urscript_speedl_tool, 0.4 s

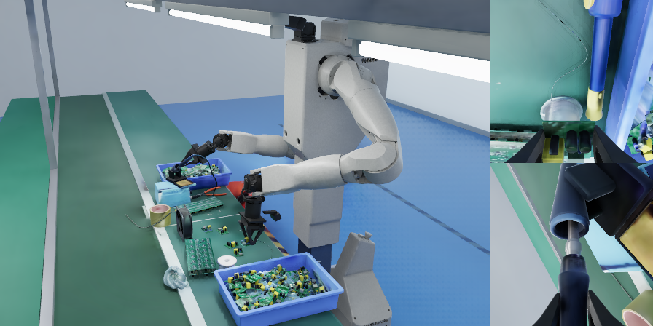R -281 755 2071, -82 56 11, 50 80 -32, 20. L 19 831 1476, -7 99 -13, 35 -9 -93, 35. Camera 960, 0 34 94, 100 0 0

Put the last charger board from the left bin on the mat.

speedl(in_tool([0.013, -0.002, 0.017, 0.00, 0.00, 0.00]), a=5) # right
rq_move(255) # right
speedl(in_tool([-0.009, -0.225, 0.026, 0.05, 0.13, -0.30]), a=5) # left
rq_move(255) # left
